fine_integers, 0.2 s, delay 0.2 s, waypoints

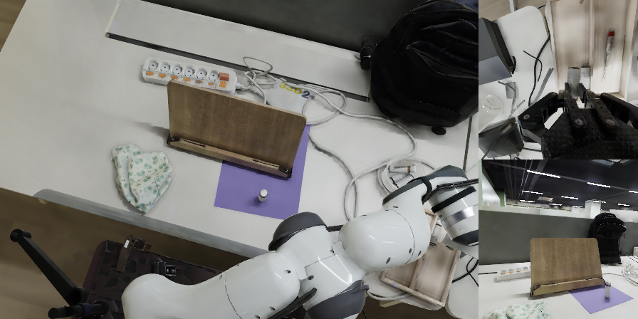R 427 -668 102, -10 -13 -99, 27 95 -15, 22. Camera 119 -118 1322, 29 8 -96, 26 -97 0
42685,-66850,10227,-4344,-30264,2150,2235

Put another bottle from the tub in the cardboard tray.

43037,-67968,5170,-3068,-30503,2267,0
